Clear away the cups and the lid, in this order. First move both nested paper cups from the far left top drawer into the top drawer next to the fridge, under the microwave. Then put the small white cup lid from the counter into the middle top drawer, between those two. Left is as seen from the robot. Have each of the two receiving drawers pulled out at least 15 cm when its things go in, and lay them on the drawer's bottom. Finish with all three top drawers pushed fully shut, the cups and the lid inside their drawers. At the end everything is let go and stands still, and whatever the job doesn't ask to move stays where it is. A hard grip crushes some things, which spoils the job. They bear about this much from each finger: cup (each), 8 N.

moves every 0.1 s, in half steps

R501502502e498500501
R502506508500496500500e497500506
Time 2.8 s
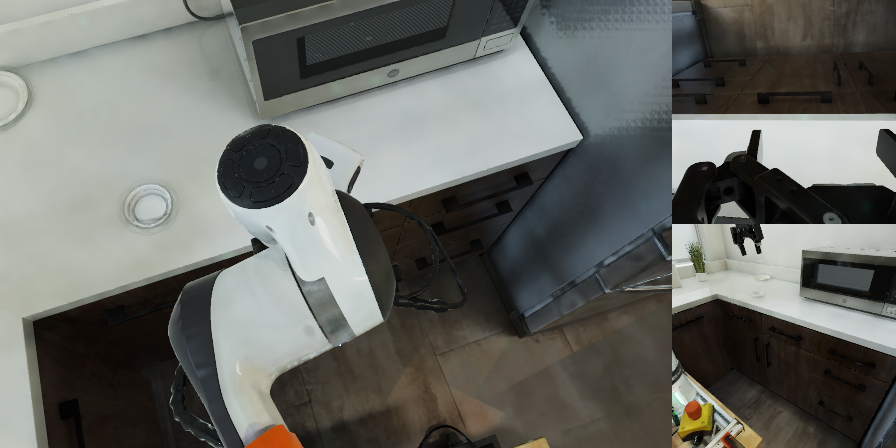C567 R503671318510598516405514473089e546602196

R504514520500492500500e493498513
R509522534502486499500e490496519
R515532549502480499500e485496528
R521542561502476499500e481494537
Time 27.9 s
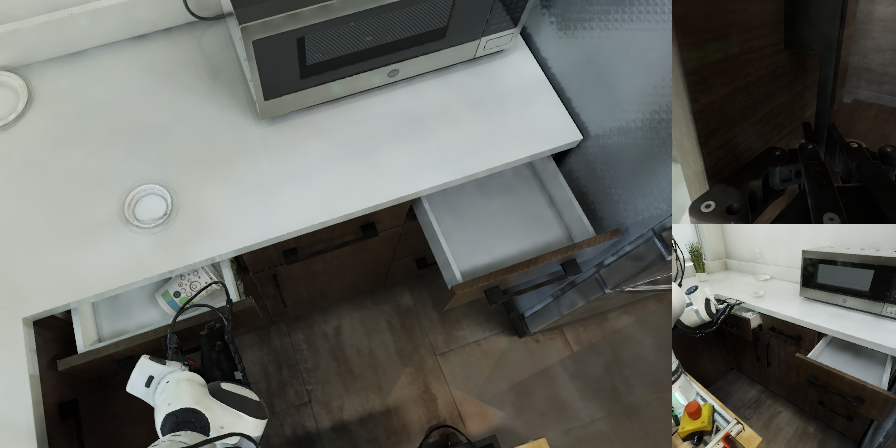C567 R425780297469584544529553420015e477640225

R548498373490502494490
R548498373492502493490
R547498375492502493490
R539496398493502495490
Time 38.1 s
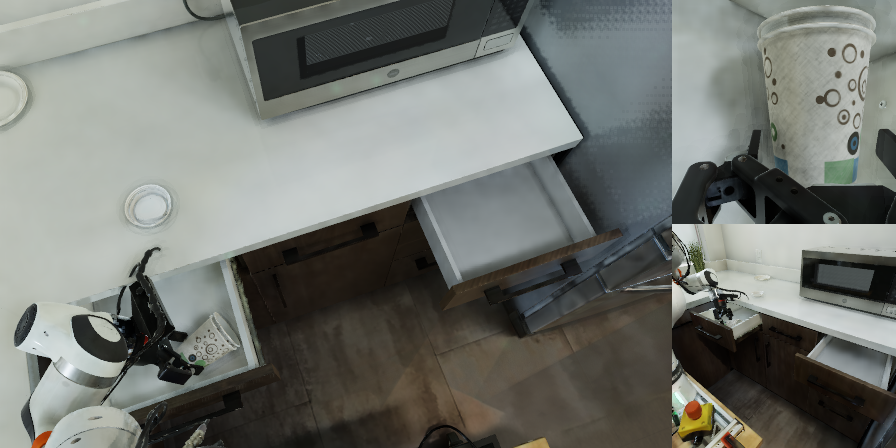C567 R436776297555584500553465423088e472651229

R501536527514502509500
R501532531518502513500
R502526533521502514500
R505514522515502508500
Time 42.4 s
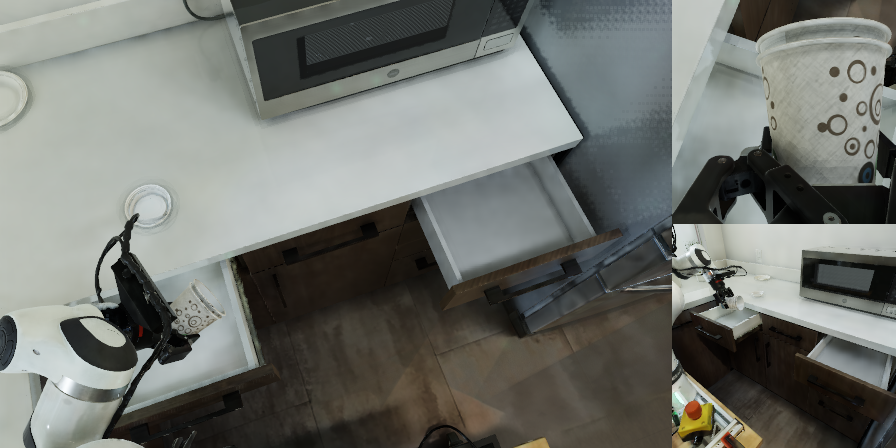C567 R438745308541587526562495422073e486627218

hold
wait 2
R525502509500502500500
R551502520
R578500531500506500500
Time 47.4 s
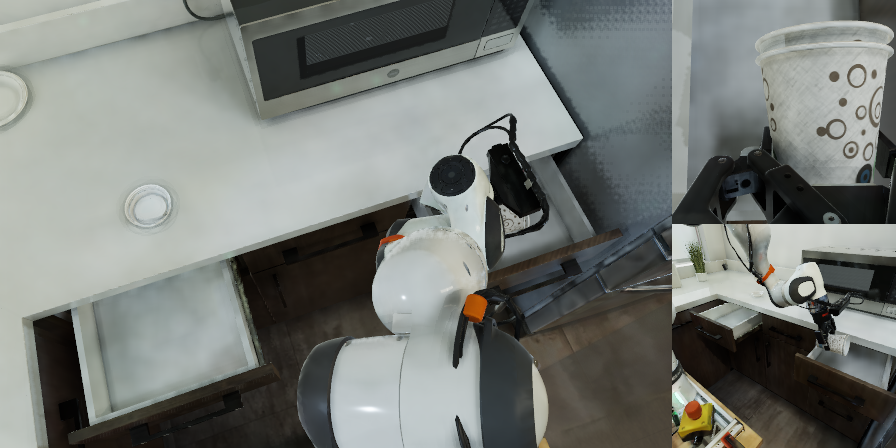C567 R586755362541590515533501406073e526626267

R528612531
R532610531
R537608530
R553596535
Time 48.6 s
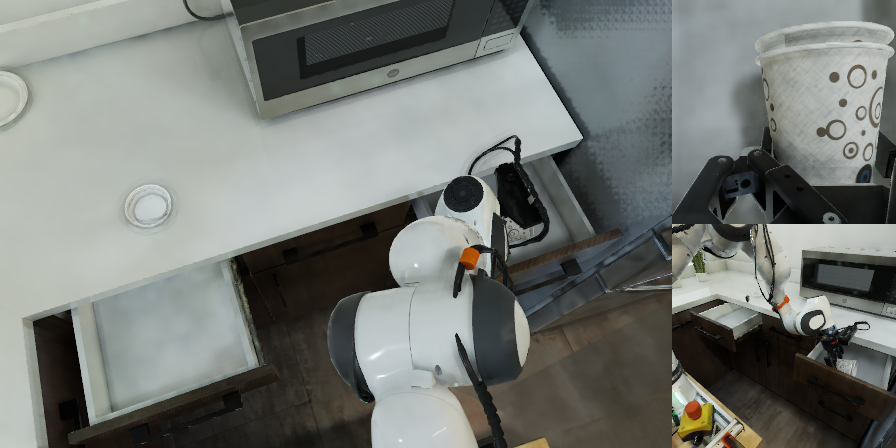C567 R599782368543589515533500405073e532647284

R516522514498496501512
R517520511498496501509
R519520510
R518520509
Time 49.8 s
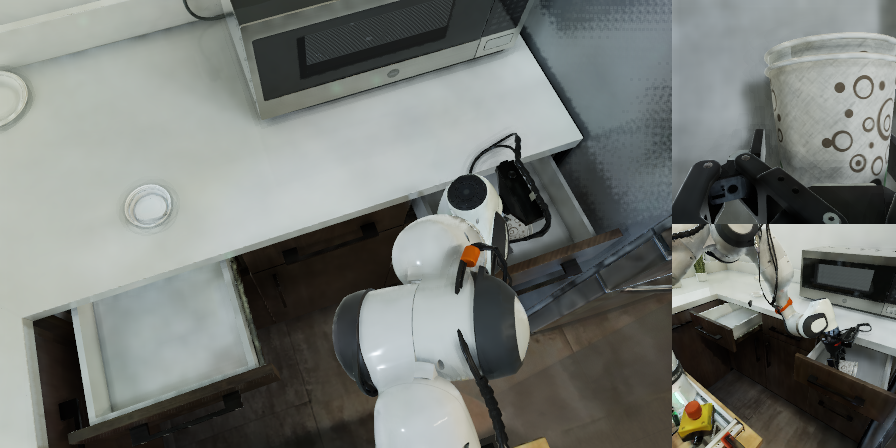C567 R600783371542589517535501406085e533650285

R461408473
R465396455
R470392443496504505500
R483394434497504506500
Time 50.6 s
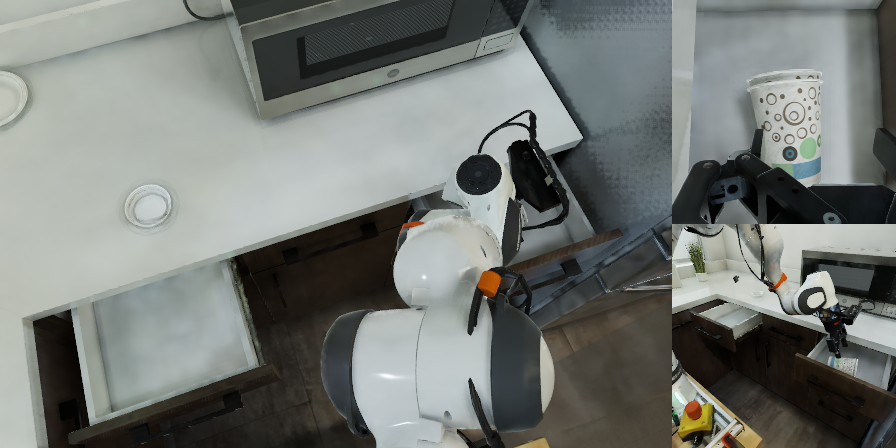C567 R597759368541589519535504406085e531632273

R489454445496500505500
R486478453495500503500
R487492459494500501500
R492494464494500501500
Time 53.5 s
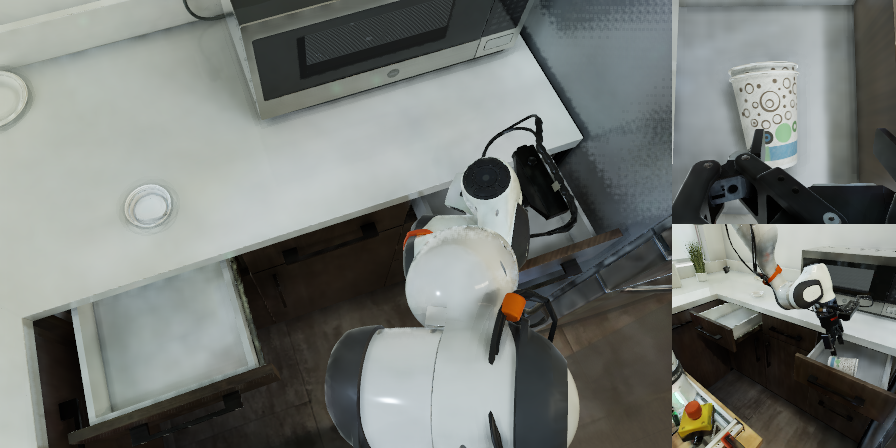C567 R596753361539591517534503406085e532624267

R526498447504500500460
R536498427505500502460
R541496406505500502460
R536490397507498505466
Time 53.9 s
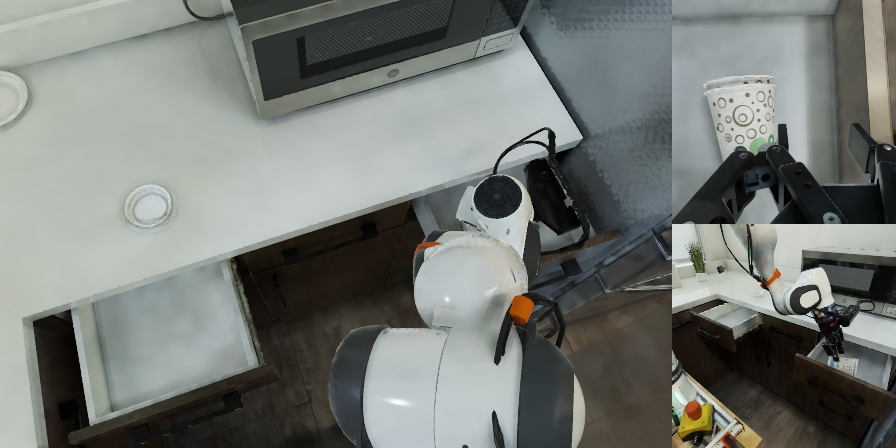C567 R603754354541589518533504406047e534623266

R531486393508496507476
R517484412506496508485
R516484410506494508495
R519482408506494506500
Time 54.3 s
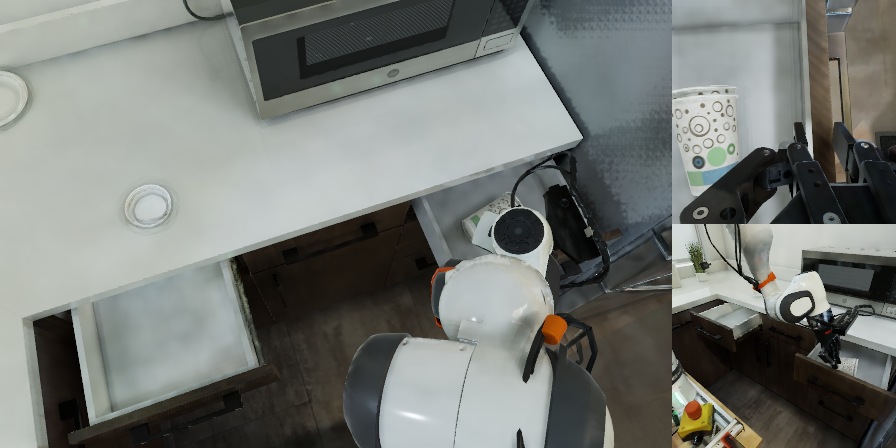C567 R608754343541589520531507405028e537619262

R524484404507492505500
R528492399508492507500
R527502397509492509500
R523502411508494507500
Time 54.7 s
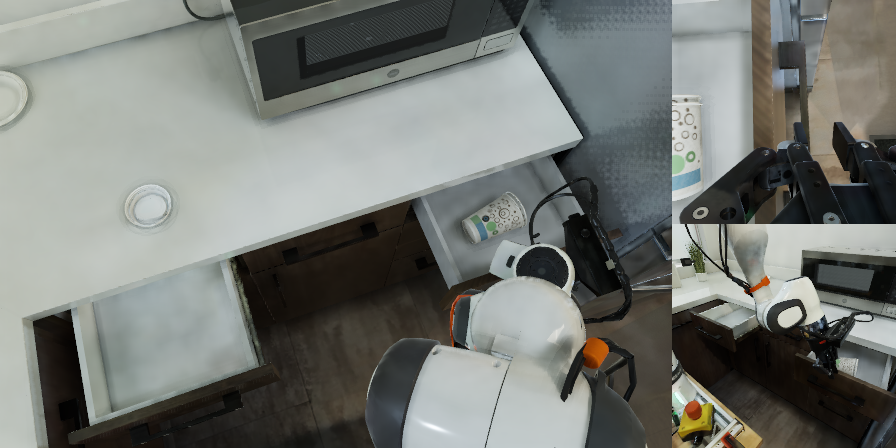C567 R615755330540589523531510406028e542617259

R515526431511494508500
R506548452514492509500
R498546467511492508500
R502560478509494504500
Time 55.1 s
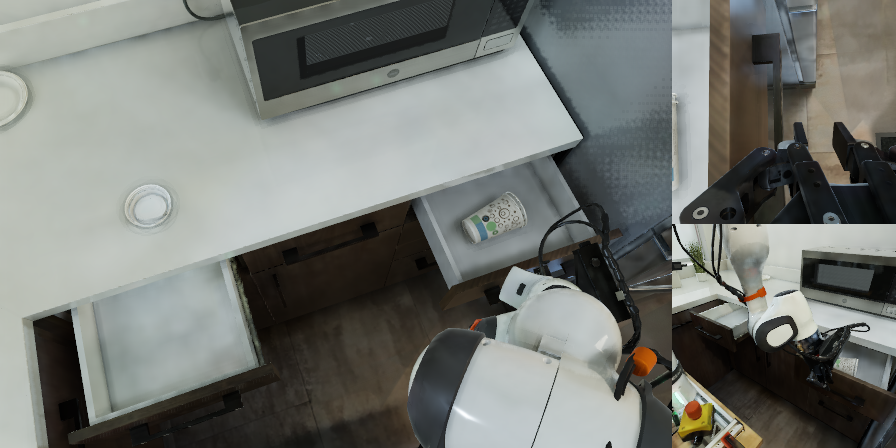C567 R617761323537589528532516407028e551618261

R502572492509496504500
R501590502511496503500
R503578505508498502500
R506574515508498502500
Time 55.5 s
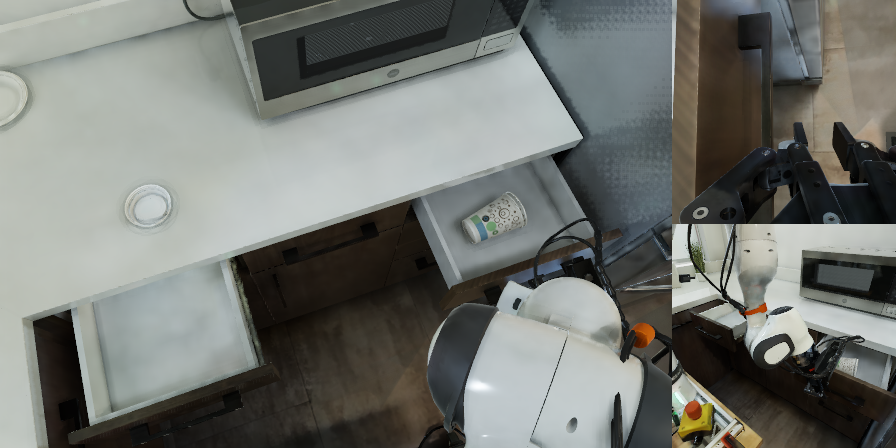C567 R617770322535588532533520408028e556624268

R504568525507498501500
R498552535507498501500
R497540538
R495524541
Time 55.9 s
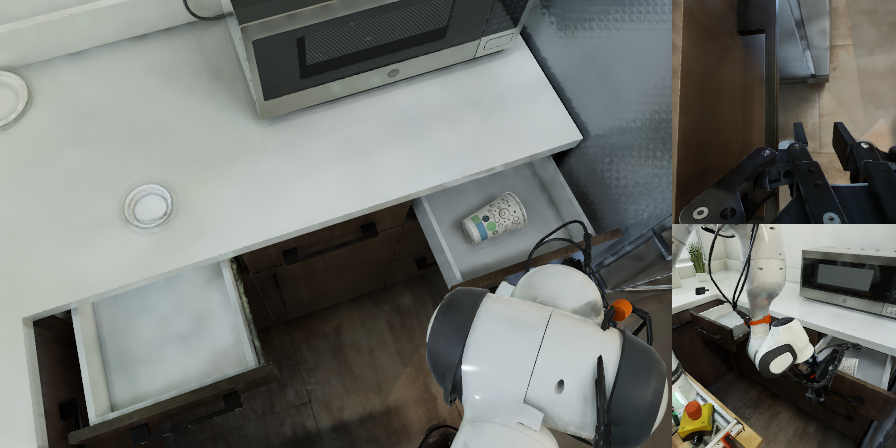C567 R616779326534588534533522408028e557633275

R493512542
R492502545504500500500
R486498555505500502500
R476496578506500503500
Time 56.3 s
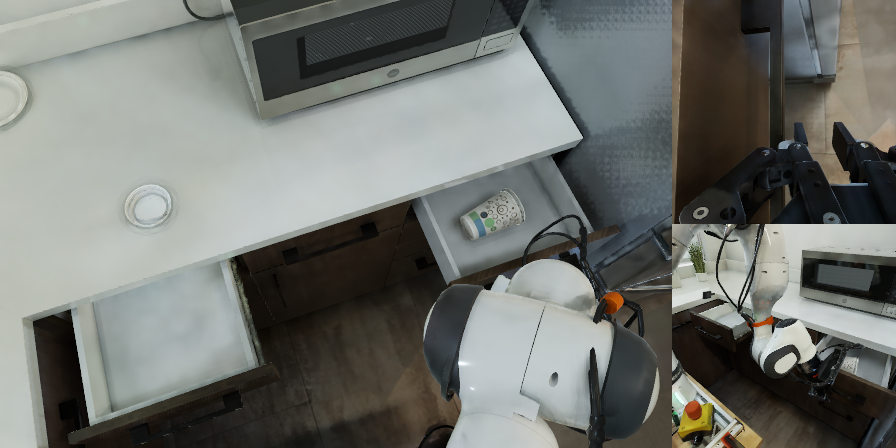C567 R615781329534588534533523409027e557635277

R468496598509500504500
R468496598510498506500
R466496606510498506500e502512508
R466494606510498506500
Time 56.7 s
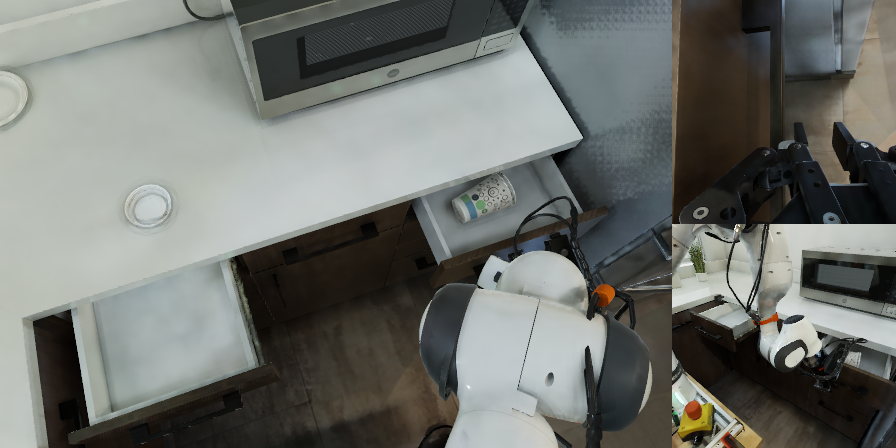C567 R611781340531587537533527409027e556636278

R468496605510500506500
R467494608511500508500
R466496611511500508500
R467496608511500508500
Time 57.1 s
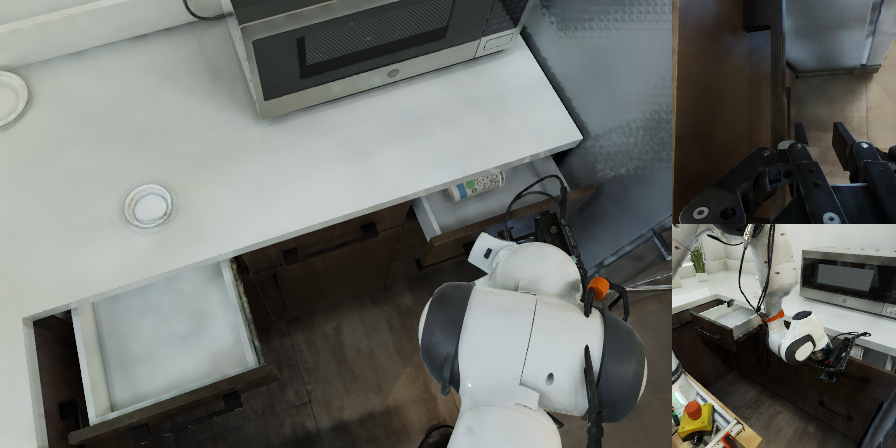C567 R606781354528587540533531411027e557639279

R468496610511500508500
R467496613511500508500
R469496607511500508500
R473496598508500507500
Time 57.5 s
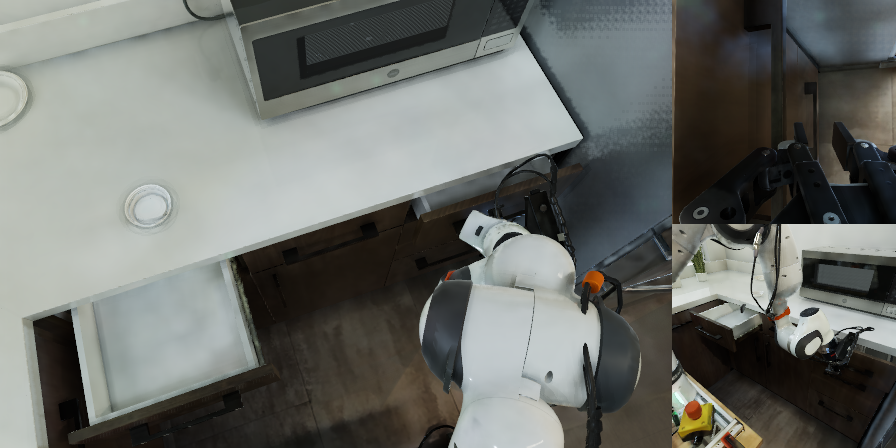C567 R601781367525586544532535412027e558642281

R477496589506500503500
R482496573
R487496561
R489496551
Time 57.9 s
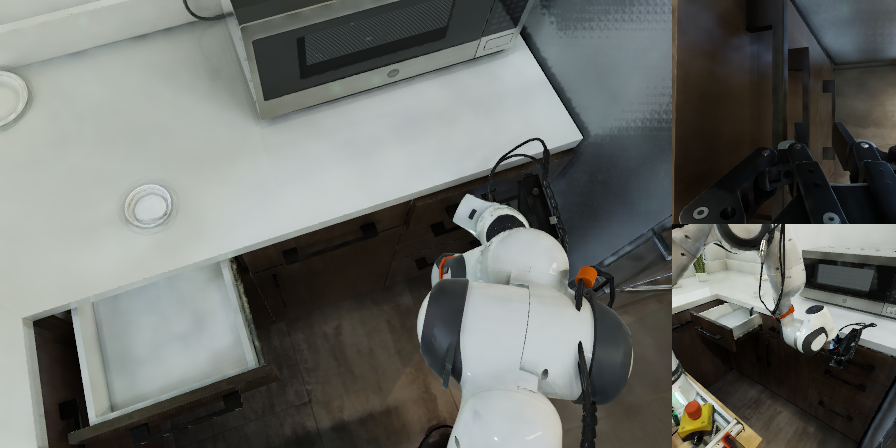C567 R598780377523586546532538413027e558645283

R490498546
R490498541
R490498541
R489498540
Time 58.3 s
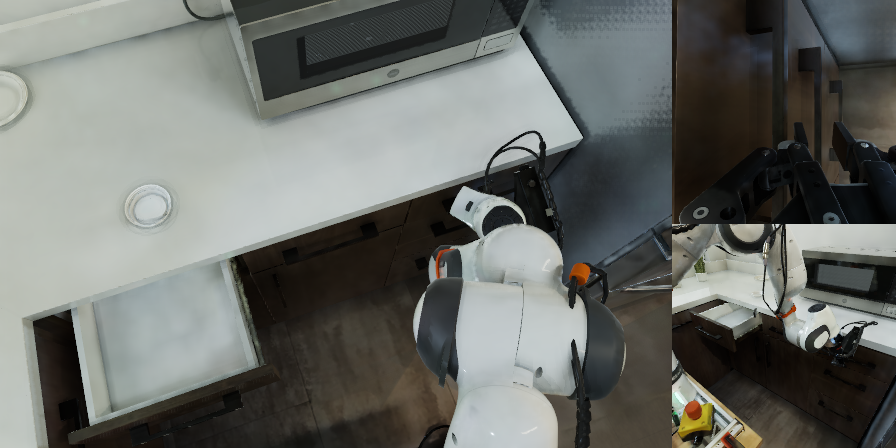C567 R597780381523586546532538413027e557647284

R489498540
R489496535
R487494536
R484478513
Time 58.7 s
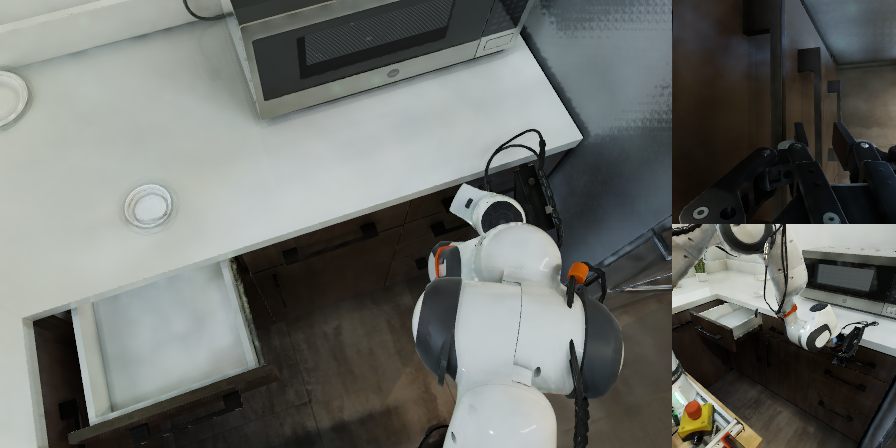C567 R597781382523586544532537412027e557647284

R483462489
R475446466
R469432442506500503500
R448430428504498507500
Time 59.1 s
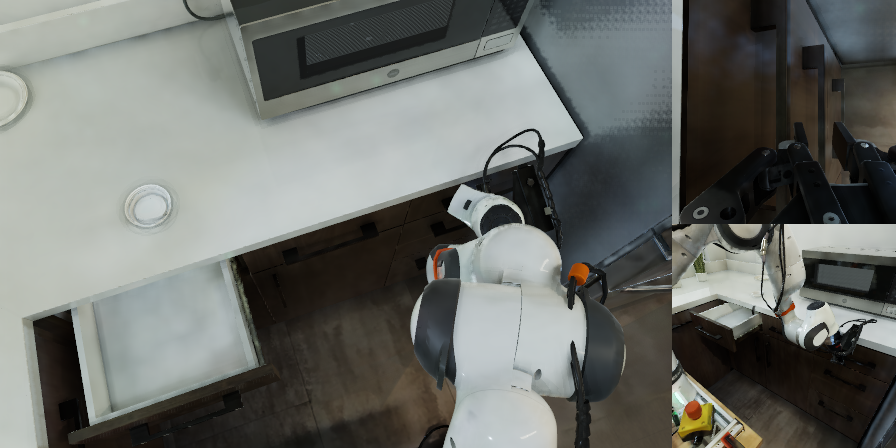C567 R595777380523585547532539414027e556644282

R434438417501496511500
R416450422500494513500
R402460430499492516500
R399468438500492518500
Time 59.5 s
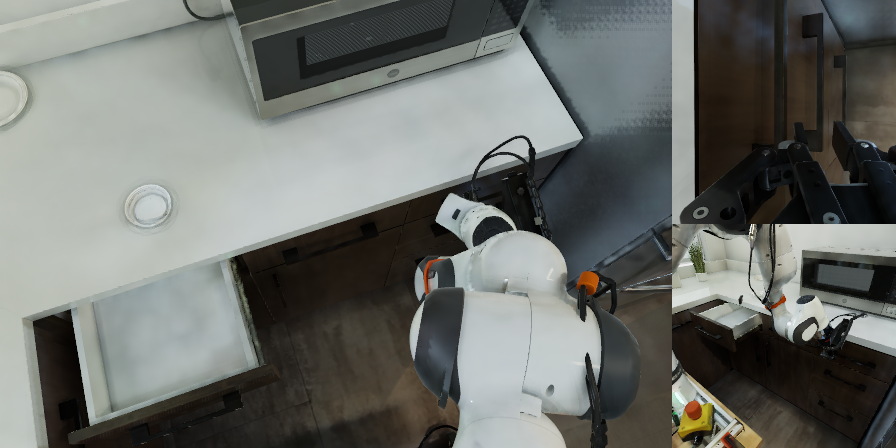C567 R585773374517586548532541415027e554636278

R399470442500492518500
R405470444500492518500
R408470447502490517500
R408470447502490517500
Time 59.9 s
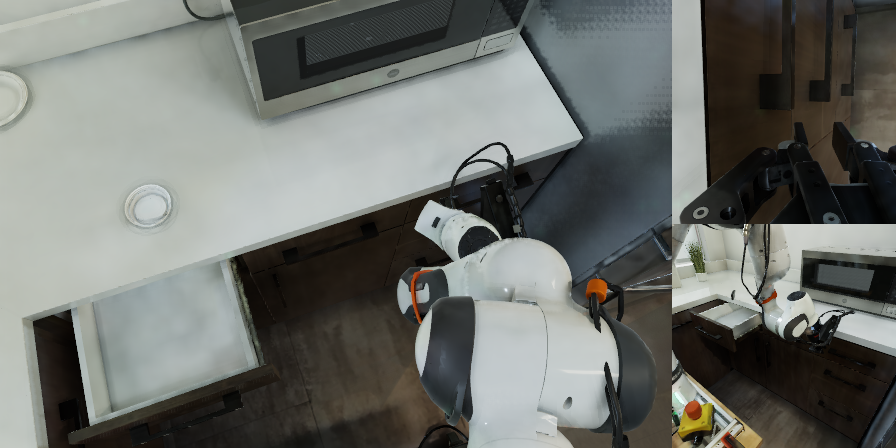C567 R570771370508587549531544416027e555632275

R409470449502492517500
R409470449502492517500
R408470449502492517500
R408470449502492517500
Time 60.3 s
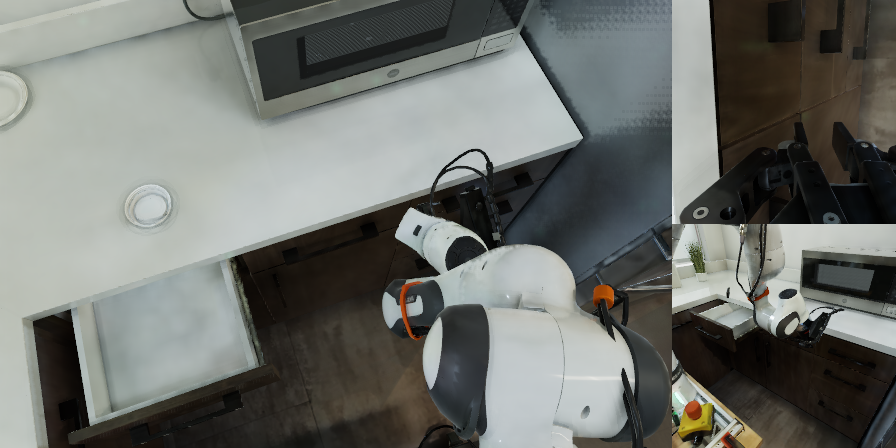C567 R555770366498587550531548418027e556629272

R409472449502492517500
R431474455502492512500
R434474456502492512500
R429474456502492512500
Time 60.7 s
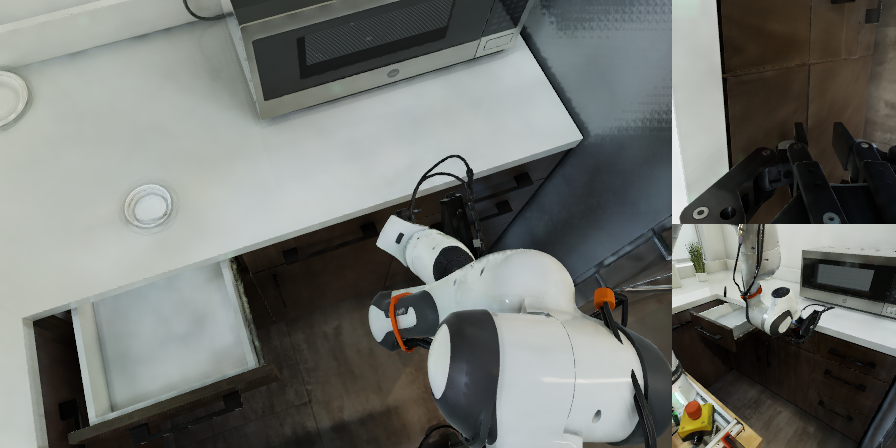C567 R540768361488586550530551420027e557628271

R421474454501492515500
R414480457501492515500
R411486461501492515500e484492495
R423492466502494512500e479496500
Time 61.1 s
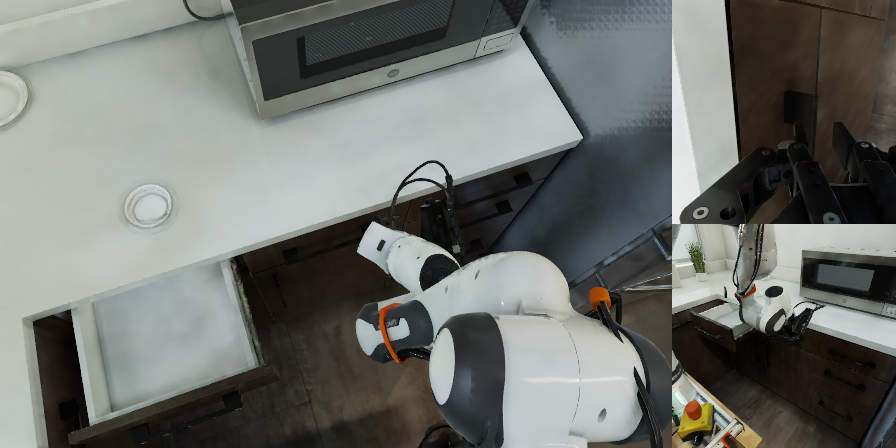C567 R526767358478584550529554421027e557628271

R428512479502496508500
R433532493503496505500
R438552506
R443568521
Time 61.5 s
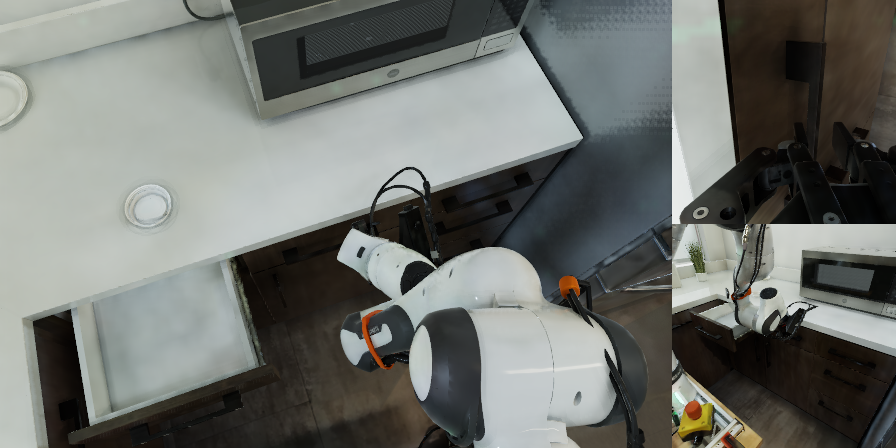C567 R516769356474583549529555422027e553630273

R462568531
R477564537
R494544531
R506524524504500495500
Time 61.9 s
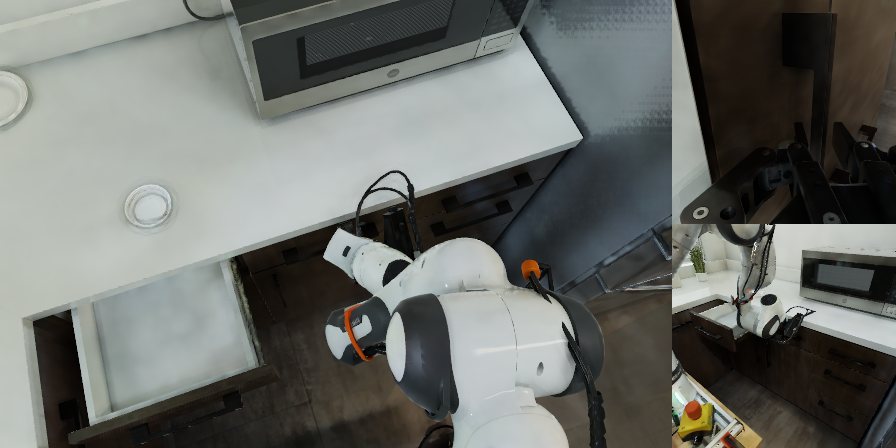C567 R509778359473583548527555421027e548638280

R513510516504500495500
R512502510504500495500
R512498505504500495472
R511500503504498495472
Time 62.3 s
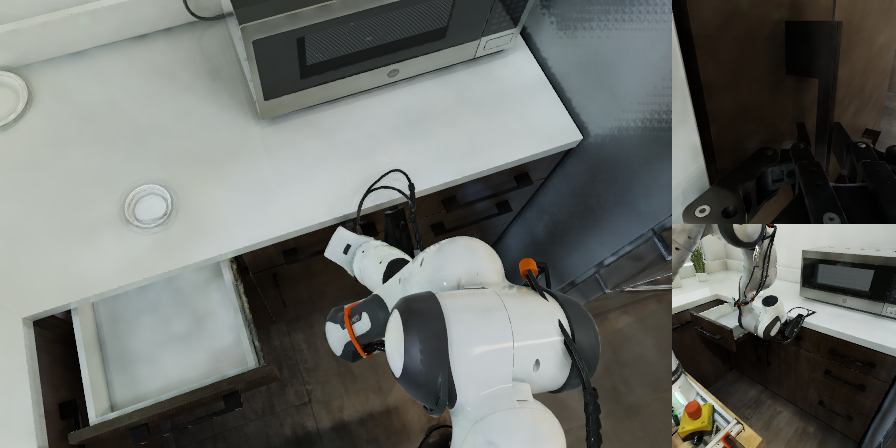C567 R510779360474583549527555421019e548640281

R509500500504498495476
R506498503503498496486
R506498503503498496485
R506498503503498496485
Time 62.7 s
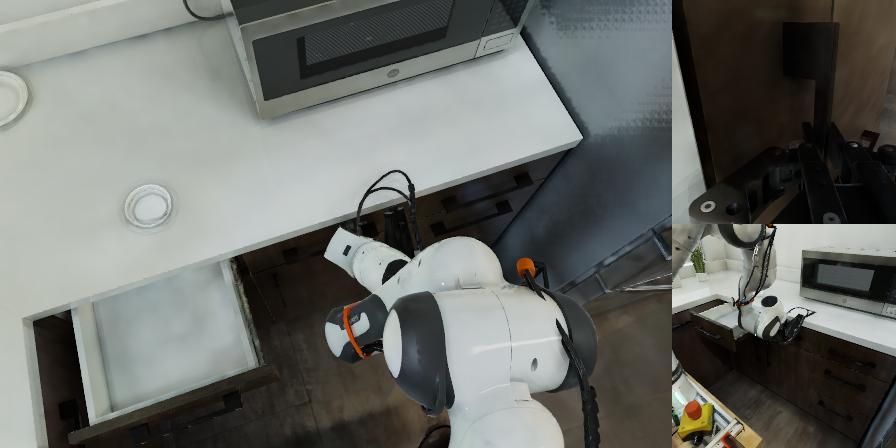C567 R510780360474583550527556421015e548640281

R506498503
R506498503
R506498503
R506498503
R512496484501498497490
R518496466498498496490
R530494437495498496490
R538494410493498495490
R546494390488498495490
R552494373486498494490
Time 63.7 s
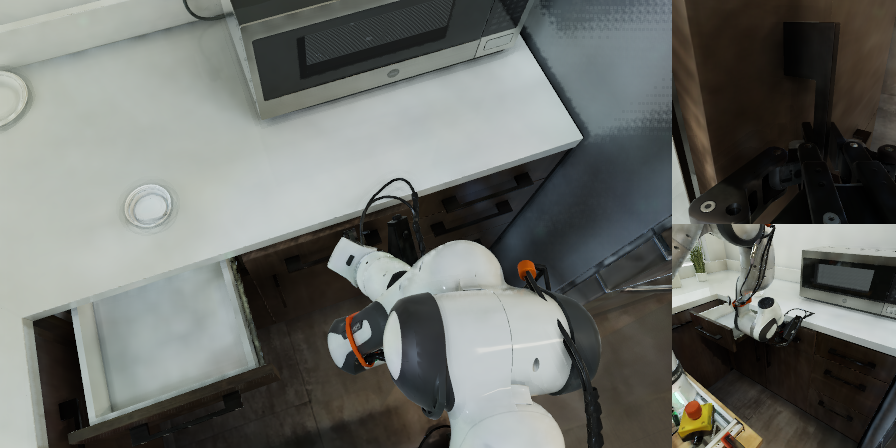C567 R512780354474583550527555421015e548638280

R555494364483498493490
R556494362483496493490
R557494359482496496490e538448457
R556494362482496496490e541450458
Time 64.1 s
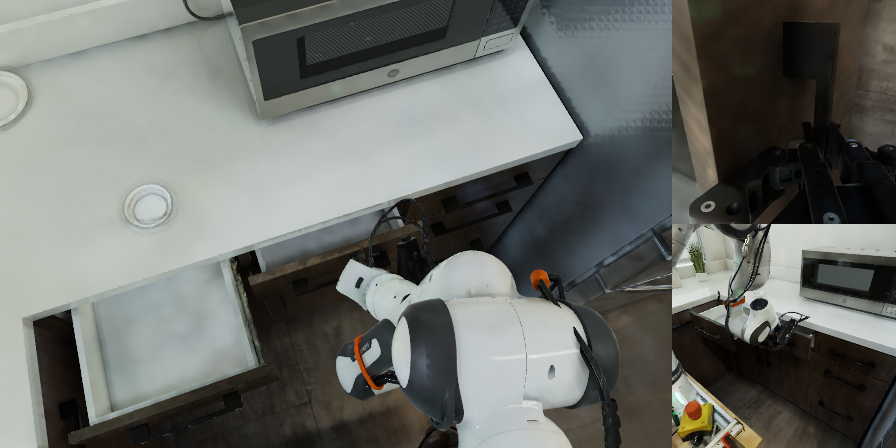C567 R516780343475585546528552419015e549634277

R553494370483496498490
R546494390485498497490
R540494404486498496490
R536494418489498497490
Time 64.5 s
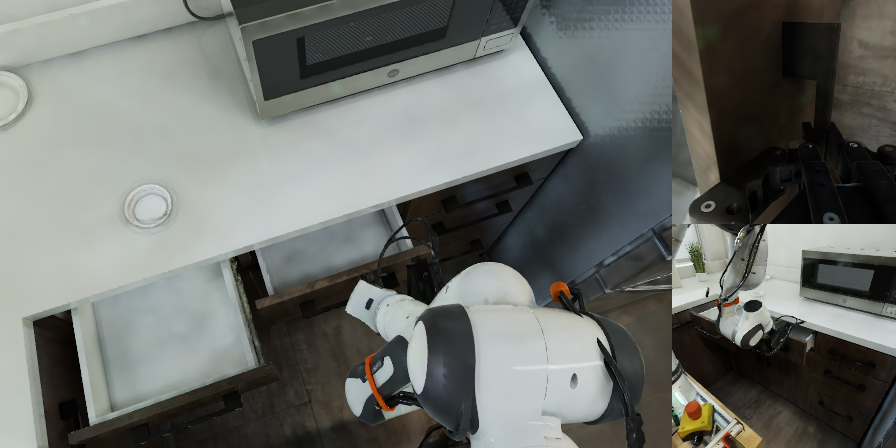C567 R521780329475588541529547417014e553631274

R533494426489498497490
R530494432490498498490
R528494438490498498490
R527494440492498498490
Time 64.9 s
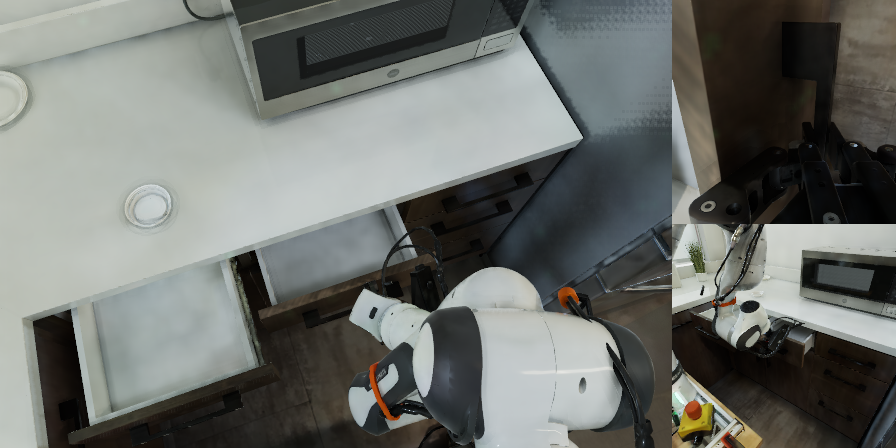C567 R523780325475588540530546416014e554630273

R526494443492498498490
R526494443492498498490e525478475
R527494445492498498490e528478476
R525494448492498498490
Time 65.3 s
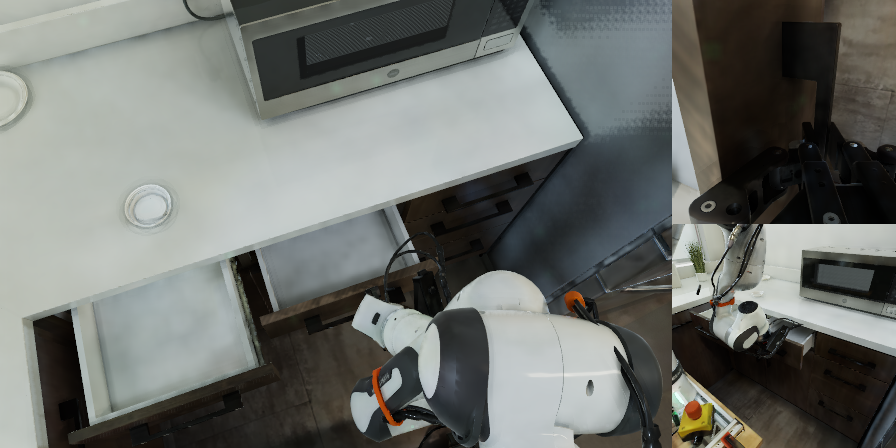C567 R524780321475589539530545416014e555629272

R522494457495498498490
R519494463495500498490
R519494467495500498490
R518494470495500498490
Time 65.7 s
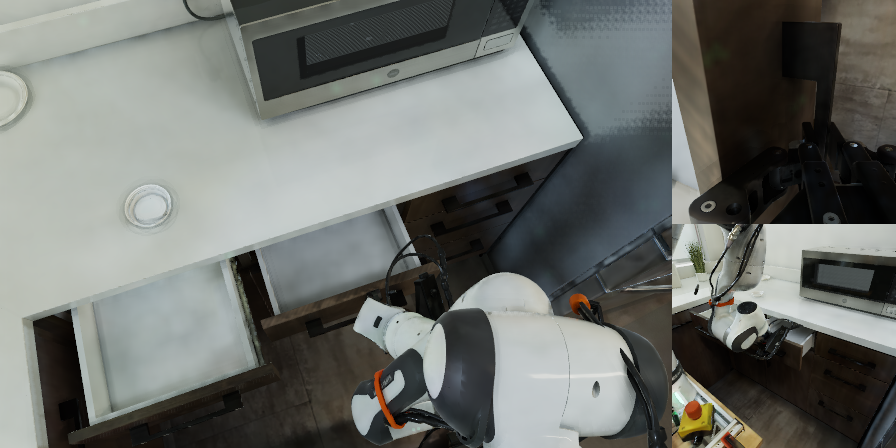C567 R524780320475589538530545416014e556629272

R518494470495500498490
R517494473
R515494476
R514494479
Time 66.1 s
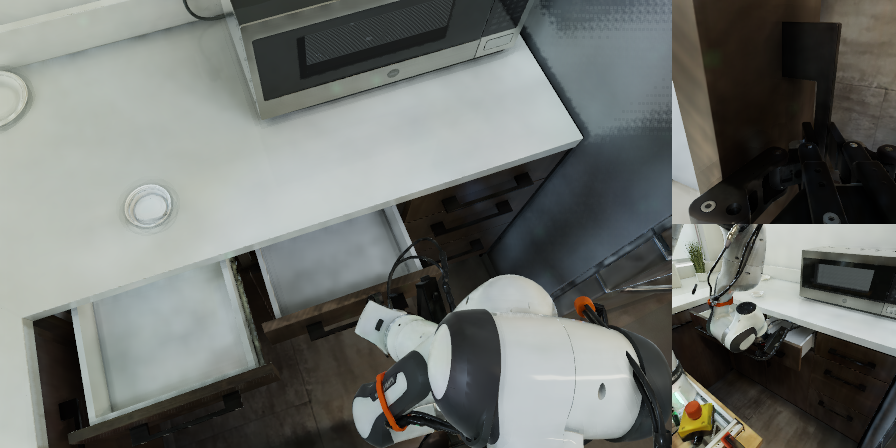C567 R525780318475589538530544415014e557629271

R512494484
R511494487
R510494493
R509494495
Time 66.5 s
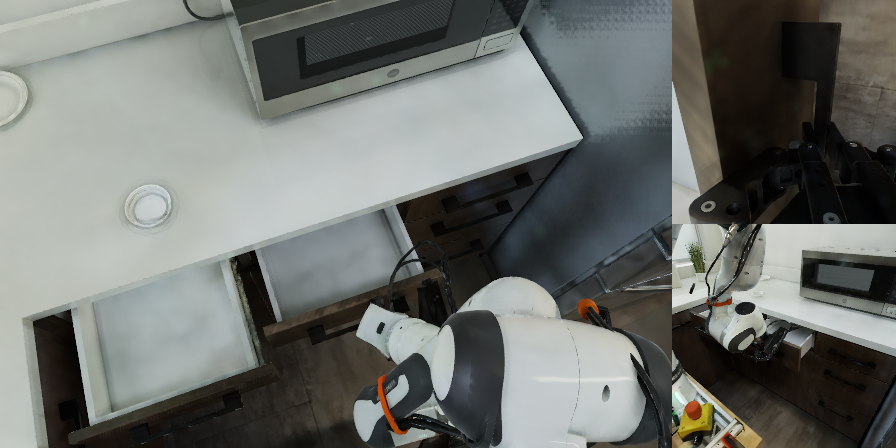C567 R526780317475590537530543415014e558628271

R508494498
R507494501
R505494502
R505494502
R505494502
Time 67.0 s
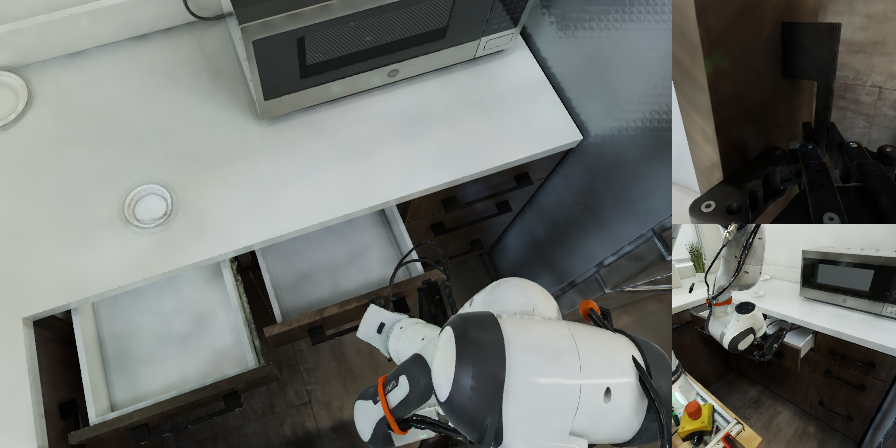C567 R526780316475590536530543415014e558628271

R505494502499500498514
R505494502499500498510
R505494502499500498510
R502494504
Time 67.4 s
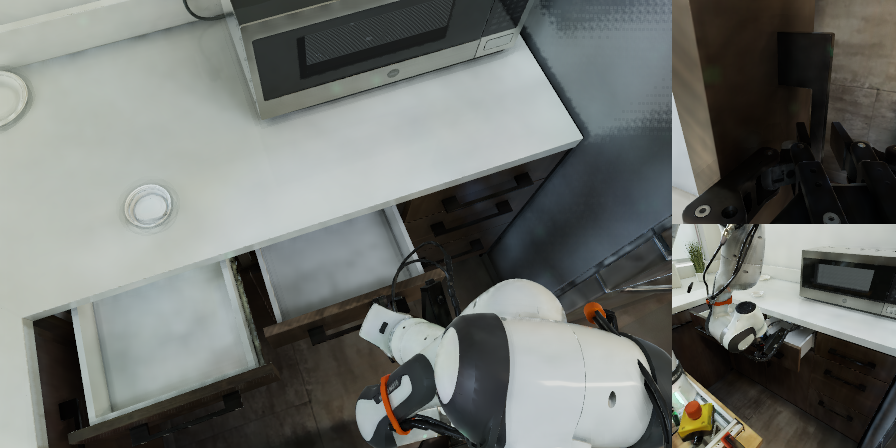C567 R528779316476590536530542414024e558627270

R493494504
R488498504
R488500502
R488500502
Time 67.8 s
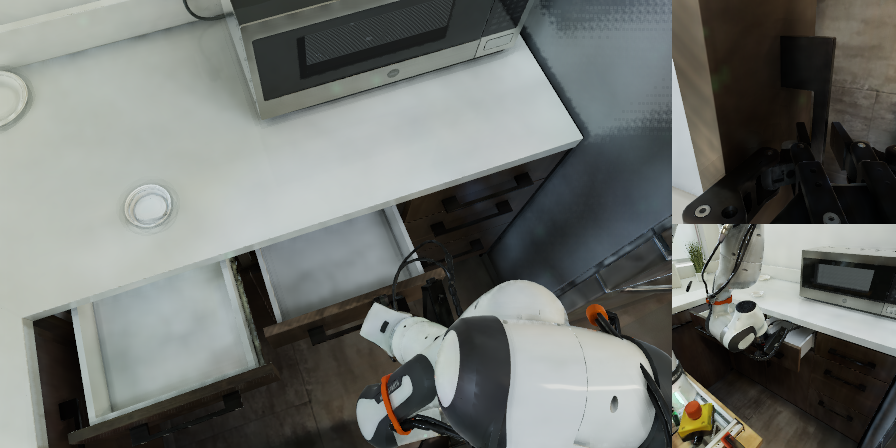C567 R528779316477590536530542414024e558626269

R488502502
R492502502
R495502503
R502478492
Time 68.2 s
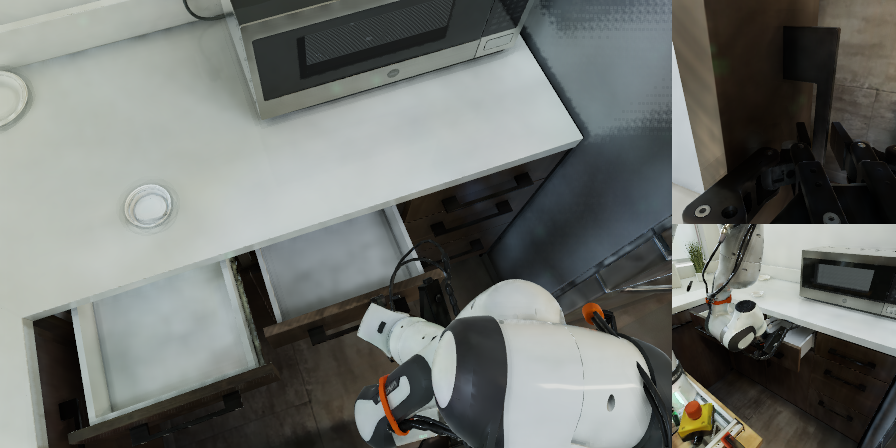C567 R527779316476590536531542415024e557626269

R508454480498506501500
R496454463486518499500
R486460448476532497500
R474470443469540494500
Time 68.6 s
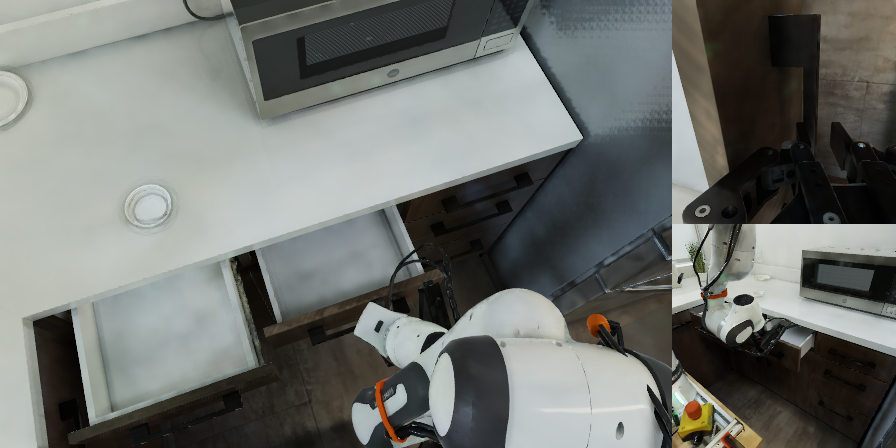C567 R526775312479593530525535410024e555620263

R467476443467546493500
R461482444467546493500
R461484448467548493500
R464488449468550492500
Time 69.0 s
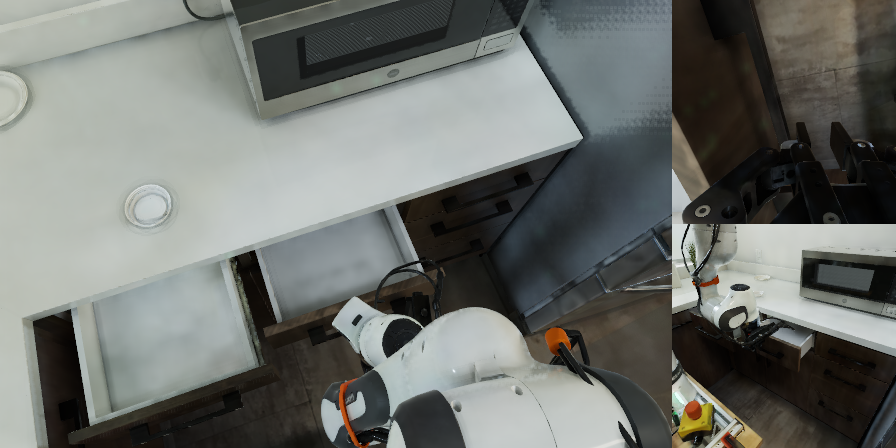C567 R520774304487598518509519402024e545614255

R462488450468550492500
R454492447471552493500
R449494450474554493500
R443500449480554492500
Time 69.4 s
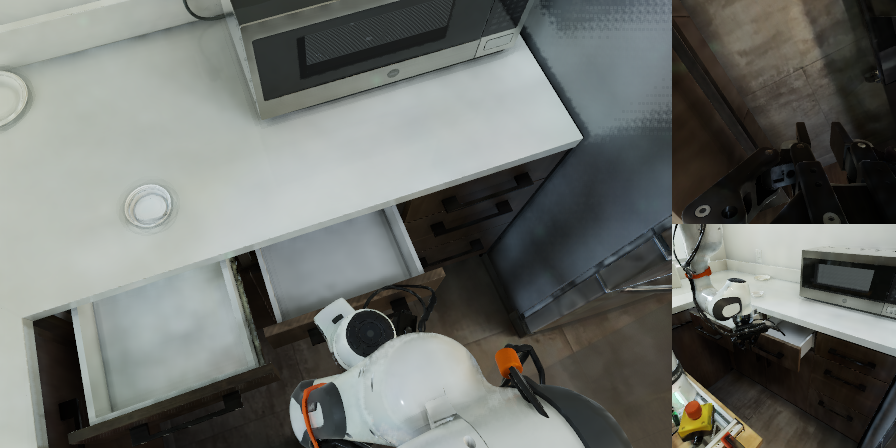C567 R512774293495600502483501401024e536610247

R439504449485554492500
R435510446492552493500
R432512445494552494500
R434514444496550493500
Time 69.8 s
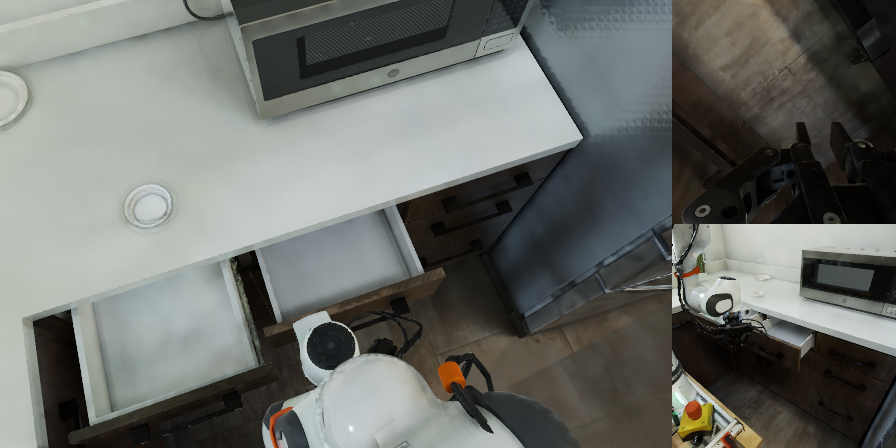C567 R502775284498600497461496408024e528610243

R437516441496550493500
R436518443498550492500
R433522447499548494500
R430524453500546496500
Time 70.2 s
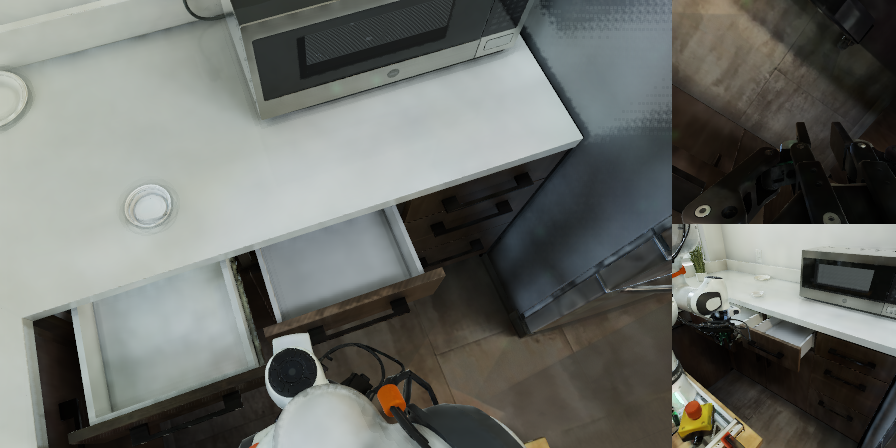C567 R492775275500600496444497417024e521610239

R425526461500544496500
R421526470503542496500
R415528477504540498500
R413528481505538497500
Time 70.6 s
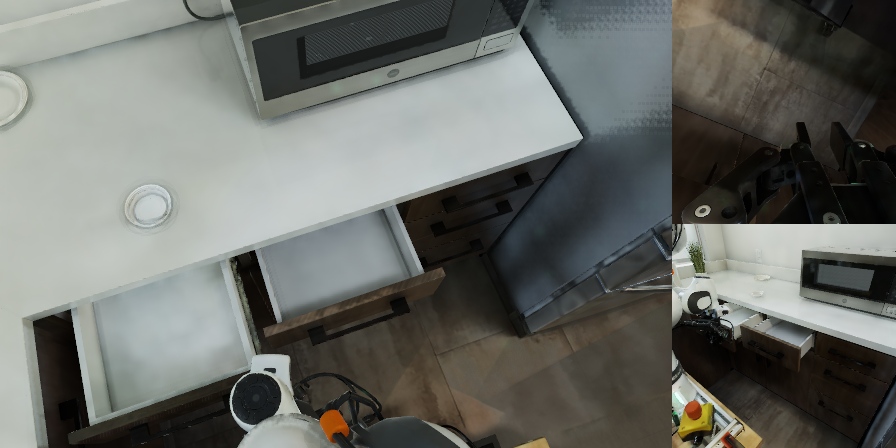C567 R479777266500600496428497431024e514611235

R410530484505538497500
R408530490505536497500
R406530493505534497500
R413530499505532497500
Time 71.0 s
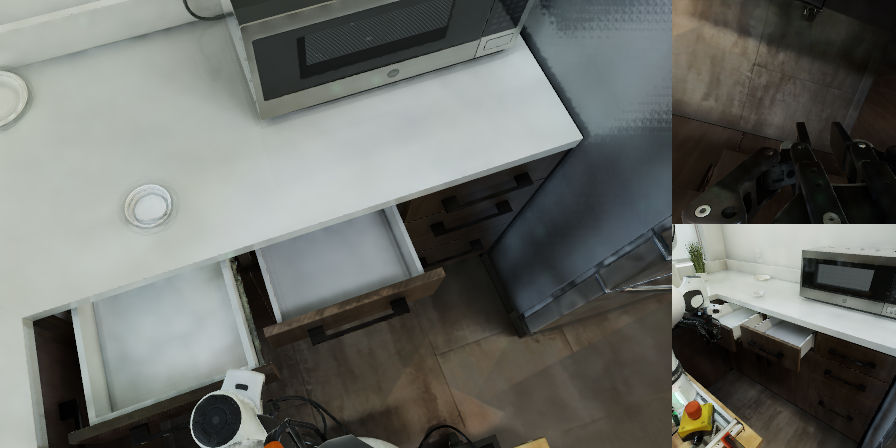C567 R465778261499600498419498442024e506614231

R413528510504528498500
R409528521503526496500
R434526526503520496500
R451524535503514496500
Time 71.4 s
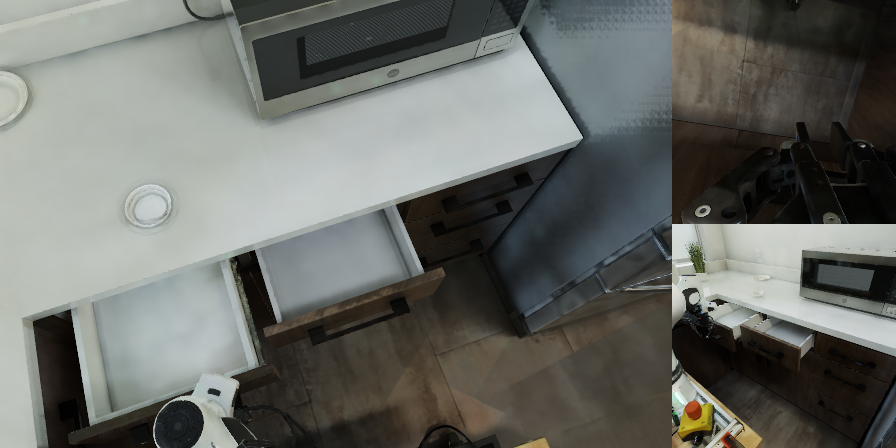C567 R453778261499600499414498450024e501616228

R467524540503510496500
R472522546503508496500
R473522551503506496500
R469520569505506497500
